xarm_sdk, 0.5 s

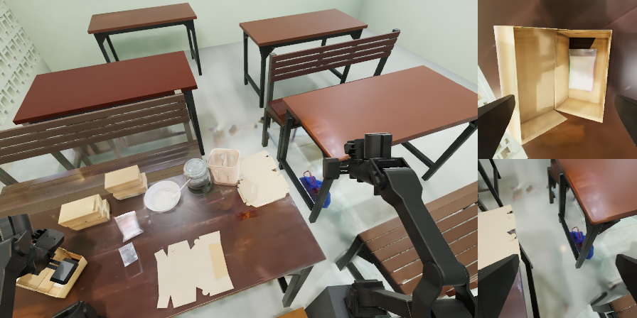R 354 -407 275, 76 -1 -65, -2 -100 -1, 86. L 155 531 137, 19 38 -91, -26 -87 -42, 86. Camera -111 -55 854, 67 -2 -75, -6 -100 -3
right.set_servo_cartesian([354.3, -406.6, 275.2, -179.2, -49.7, -2.0])
right.set_gripper_position(850)
left.set_servo_cartesian([154.5, 530.8, 137.2, -155.1, -4.0, -18.6])
left.set_gripper_position(850)

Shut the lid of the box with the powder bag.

right.set_servo_cartesian([354.3, -406.7, 275.4, -179.3, -49.8, -2.0])
left.set_servo_cartesian([163.0, 560.0, 142.8, -162.6, -3.8, -17.9])
